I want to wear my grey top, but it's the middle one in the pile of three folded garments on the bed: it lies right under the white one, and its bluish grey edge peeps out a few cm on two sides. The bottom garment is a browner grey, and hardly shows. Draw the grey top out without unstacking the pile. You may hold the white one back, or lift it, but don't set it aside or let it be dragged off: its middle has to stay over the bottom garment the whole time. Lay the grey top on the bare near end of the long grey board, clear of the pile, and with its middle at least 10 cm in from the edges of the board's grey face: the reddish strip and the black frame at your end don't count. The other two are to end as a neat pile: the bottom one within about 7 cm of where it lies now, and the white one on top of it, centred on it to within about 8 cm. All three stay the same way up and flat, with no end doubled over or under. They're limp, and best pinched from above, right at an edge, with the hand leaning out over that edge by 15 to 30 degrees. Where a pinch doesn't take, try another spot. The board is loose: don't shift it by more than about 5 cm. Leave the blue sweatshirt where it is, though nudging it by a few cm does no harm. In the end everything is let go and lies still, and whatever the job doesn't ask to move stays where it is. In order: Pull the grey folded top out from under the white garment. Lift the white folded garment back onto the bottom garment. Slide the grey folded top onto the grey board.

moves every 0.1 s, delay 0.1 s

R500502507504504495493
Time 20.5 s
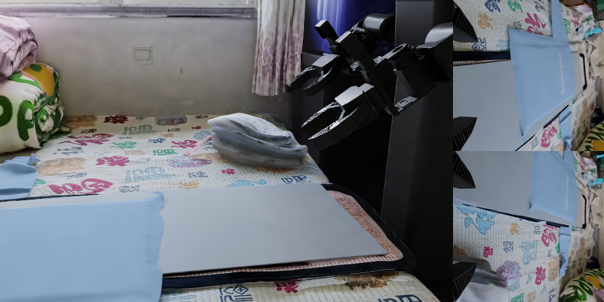C517 R548558567421558480475500597094e674493593 L535561451419559502503501600095e667513454

R501504514507507489493
R497498514507508489488e483518506
R496498515508509490491e477522508
R497499514509507489488
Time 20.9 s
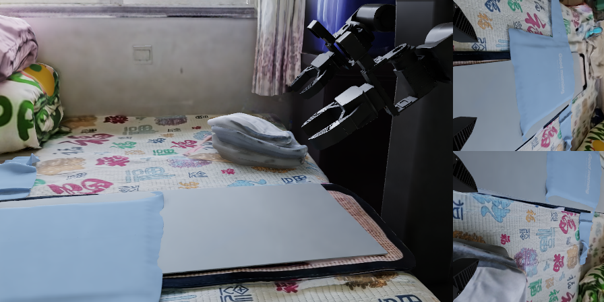C517 R549561575432573497487491599083e669499592 L535561451419559502503501600095e667513454

R497499513508507489491
R495498514507508490488
R496499514508509490491
R496500515508509492488
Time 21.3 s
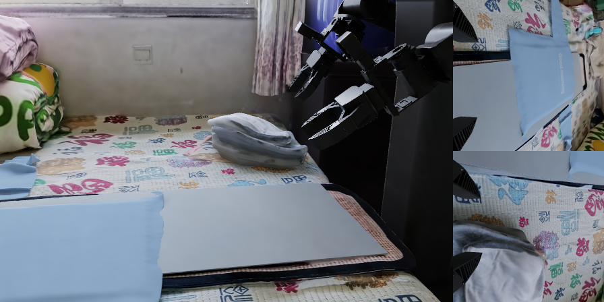C517 R550563581446583512494482598072e658509588 L535561451419559502503501600095e667513454

R495498505504505495491e468513522
R499502508504505491494e455511543
R499499515505505492500e461507545
R500497521506507489493e455509538
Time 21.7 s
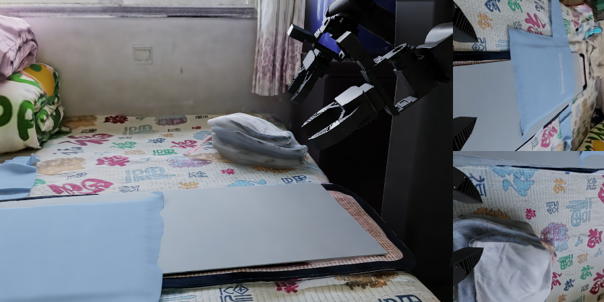C517 R549565581452585520498477597062e648515588 L535561451419559502503501600095e667513454

R500495526508509488493e460510522
R500498528507509492495e470509509
R499498522505507495500e481505503
R498501509502502498500
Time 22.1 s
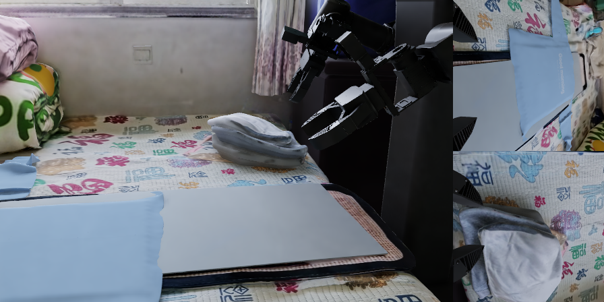C517 R550564587462588530504469595056e639517594 L535561451419559502503501600095e667513454

hold
hold
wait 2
R502515500500499500493
R504529501501498499493
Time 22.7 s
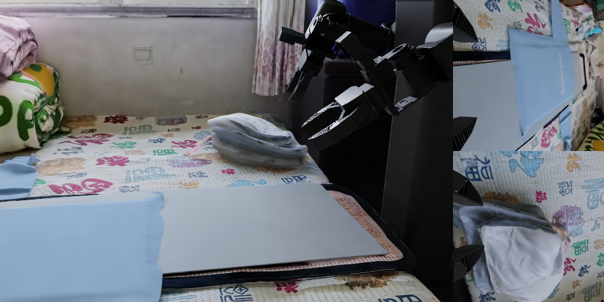C517 R549567589463588531504468595054e638516597 L535561451419559502503501600095e667513454

R508534500501497498494e505484538
R506521499e500487532
R508523500501497498500
R505530499500497499500
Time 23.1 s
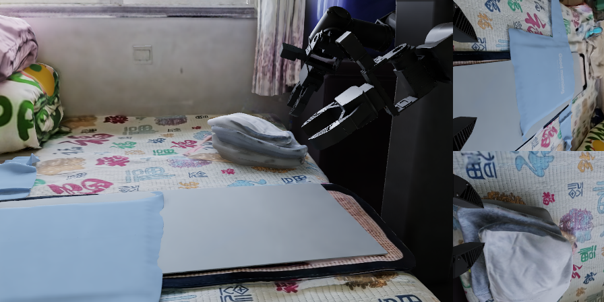C517 R551576589463588531501467595049e639513606 L535561451419559502503501600095e667513454

R509534500501497498500
R506522500
R505518499500499498500
R503518500
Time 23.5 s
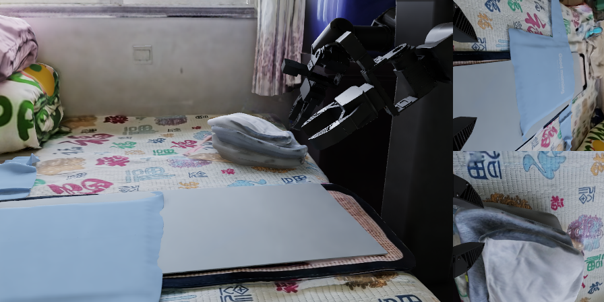C517 R553587589464588530497467594048e639511610 L535561451419559502503501600095e667513454

R503517500500499499500
R503514500
R501510500501499500500
R501508500
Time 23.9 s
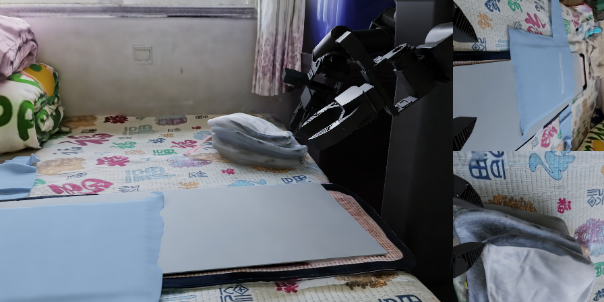C517 R554594589464588530496466594048e638510611 L535561451419559502503501600095e667513454

R501508499
R501508500500499500500
R501507500
R500507501
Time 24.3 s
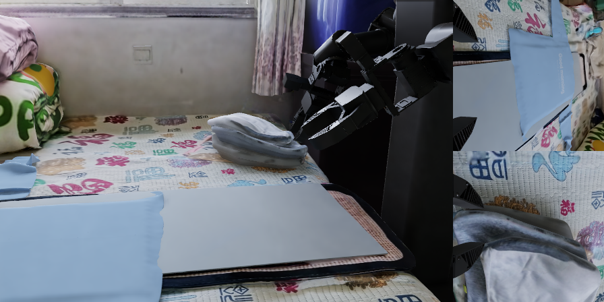C517 R555597589464588530494466594048e638510611 L535561451419559502503501600095e667513454

R500504500
hold
hold
hold
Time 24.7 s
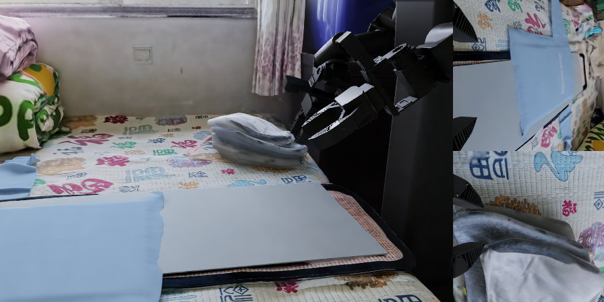C517 R555598589464588530494466594048e637510611 L535561451419559502503501600095e667513454

R498503500
R498506501
R499505501500499499500
R499505501
R499507501
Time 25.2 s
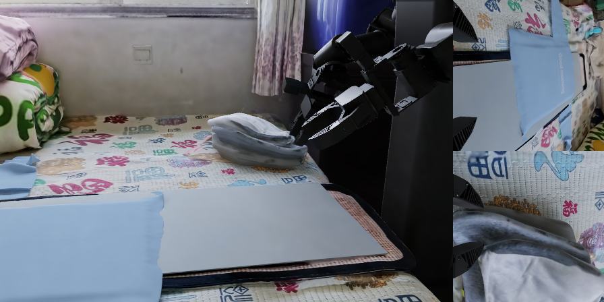C517 R554600589464589530494466594048e637511611 L535561451419559502503501600095e667513454

R500506501
R500506501
R499506500
R500505500
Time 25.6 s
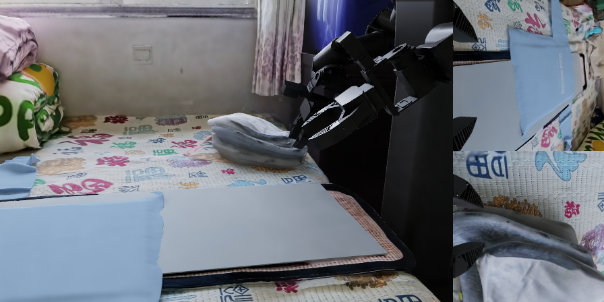C517 R554602590464589530493466594048e636511611 L535561451419559502503501600095e667513454

R500506500
R500507500
R500506499
R500506499
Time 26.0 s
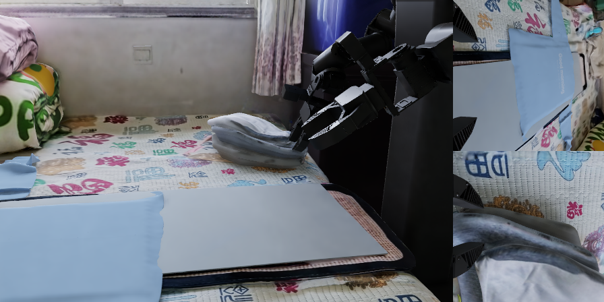C517 R554605590464589530493466594048e635511611 L535561451419559502503501600095e667513454

R500507499
R500506499
R500505499
R499506499
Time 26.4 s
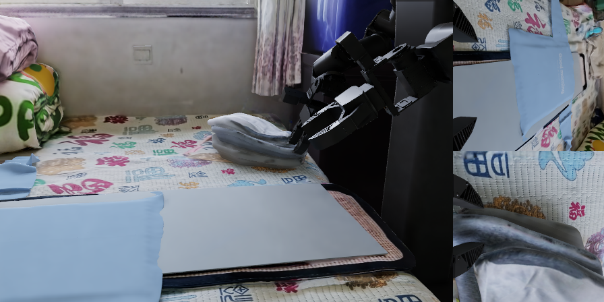C517 R554607590464589530493466594048e635512610 L535561451419559502503501600095e667513454

R500506499
R500506499
R500500500
R500500500
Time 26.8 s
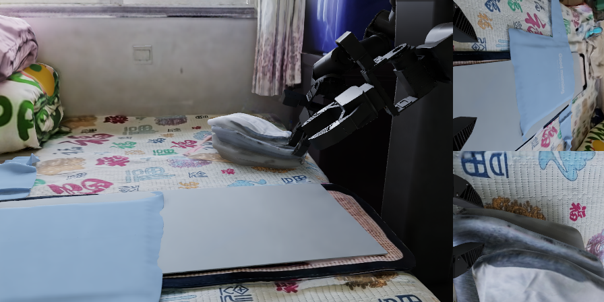C517 R554609590464589530493466594049e634512610 L535561451419559502503501600095e667513454

hold
hold
R500499501500500500480
R500498501500500500480
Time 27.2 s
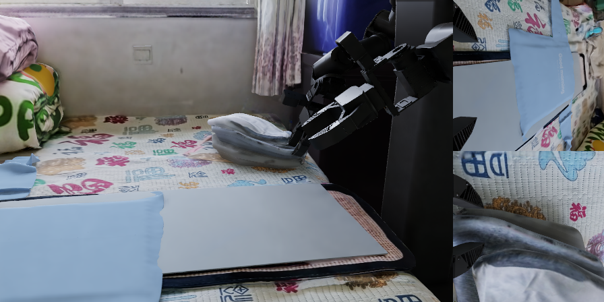C517 R554608590464588530493466594045e634512610 L535561451419559502503501600095e667513454

R500497501500500500466
R500497499499500500474
R501497501500500500472
R501497504500500500480
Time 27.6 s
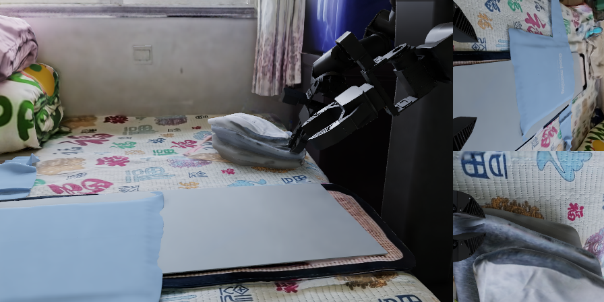C517 R553607589464589529493466594017e634512611 L535561451419559502503501600095e667513454

R501498506501500500487
R501498504501500500487
R500488501500500500488
R500479500
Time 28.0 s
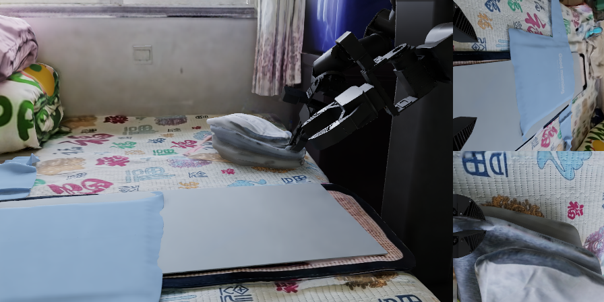C517 R554605590464589530493466594013e635511611 L535561451419559502503501600095e667513454

R499484499
R499494500
hold
hold
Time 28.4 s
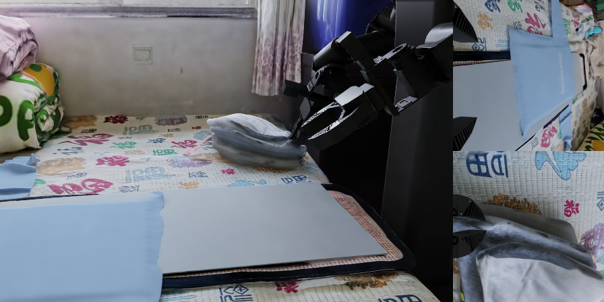C517 R554601590464589529493466594013e636510612 L535561451419559502503501600095e667513454

hold
hold
hold
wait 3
R499497488501501500490
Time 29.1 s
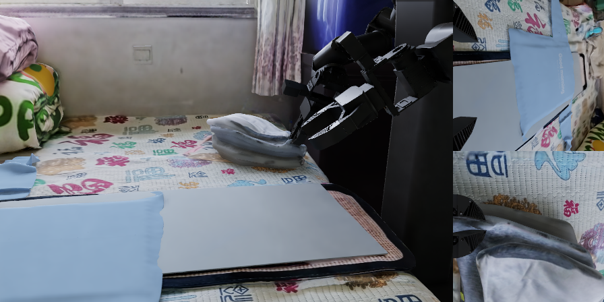C517 R554601590464588529493466594013e636511611 L535561451419559502503501600095e667513454

R499495477501503500490
R499495469498503500490
R500497472498502499490
R500498478
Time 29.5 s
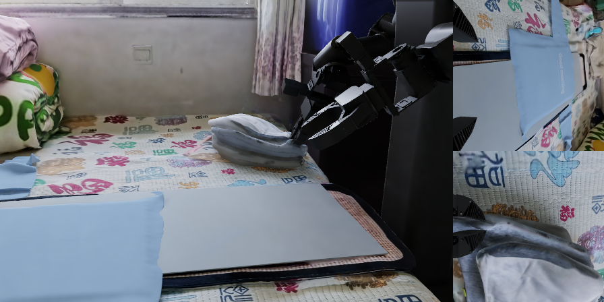C517 R554599583465588532497465593013e636514605 L535561451419559502503501600095e667513454

R500499485
R501500488499501500490
R501500488
R501500487499501499490
